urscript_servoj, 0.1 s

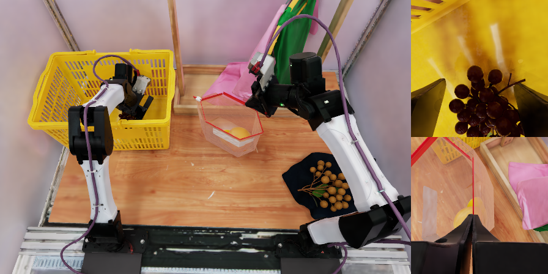R joints 21 80 90 -44 -32 -25, 323 -99 331, 46 75 -48, 87 -49 6, 1. L joints 0 127 97 -35 -1 26, 493 328 31, 41 2 -91, -38 -90 -19, 89. Camera -167 0 971, 51 3 -86, 3 -100 -1
servoj([0.3619, 1.3970, 1.5688, -0.7733, -0.5650, -0.4369]) # right
rq_move(251) # right
servoj([0.0052, 2.2160, 1.6912, -0.6112, -0.0153, 0.4565]) # left
rq_move(1) # left

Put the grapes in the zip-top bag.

rq_move(255) # right
rq_move(16) # left
